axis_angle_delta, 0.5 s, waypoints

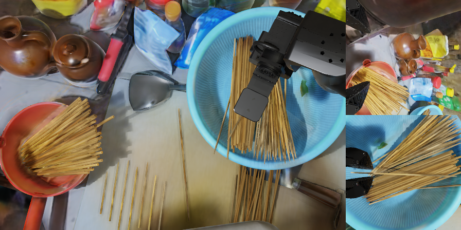R 514 -126 147, 21 -8 -97, 35 94 -1, 14. L 265 451 210, 74 -29 -60, -36 -93 1, 92. Camera 152 30 1093, 24 3 -97, 12 -99 0

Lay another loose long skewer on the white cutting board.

right position: 1.1 -0.4 0.2; rotation: 0.11 -0.76 -0.63 0.8; gripper: 1.5
